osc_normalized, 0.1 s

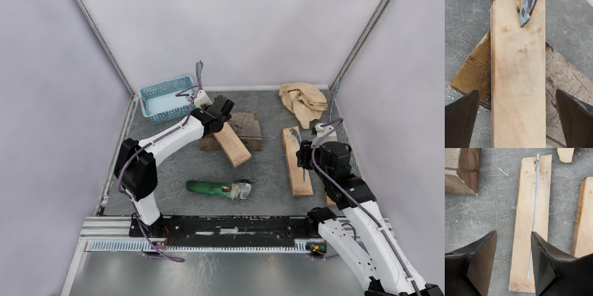R 237 -263 198, 87 7 -49, 8 -100 0, 39. L 410 77 170, 76 20 -62, 48 -82 32, 86. Camera -113 13 855, 49 3 -87, 1 -100 -3

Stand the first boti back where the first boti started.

[-0.013, -0.028, -0.024, -0.002, -0.010, -0.030, 0.10, 0.000, 0.000, 0.000, 0.000, 0.000, 0.000, -1.00]
